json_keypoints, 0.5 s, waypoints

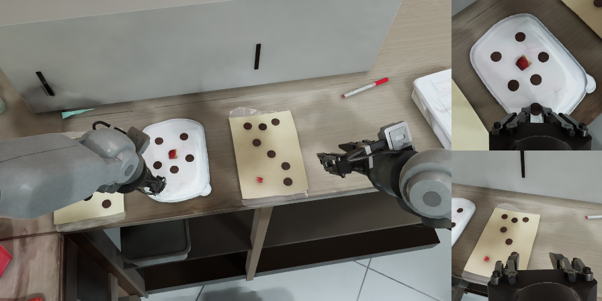R 497 -255 154, 62 16 -77, 26 -97 0, 53. L 540 117 22, 26 -21 -94, -64 -77 0, 20. Camera 118 27 916, 48 -8 -88, -16 -99 0
{"right": {"points": [422.7, -274.6, 246.8, 487.3, -219.5, 154.5, 506.0, -290.2, 154.3]}, "left": {"points": [509.7, 142.3, 135.0, 527.7, 101.5, 21.8, 553.0, 132.0, 21.8]}}

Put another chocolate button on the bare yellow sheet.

{"right": {"points": [422.4, -274.0, 247.2, 487.0, -219.4, 154.4, 505.2, -290.5, 154.4]}, "left": {"points": [510.7, 141.4, 148.5, 531.6, 102.0, 35.9, 552.4, 127.0, 35.7]}}
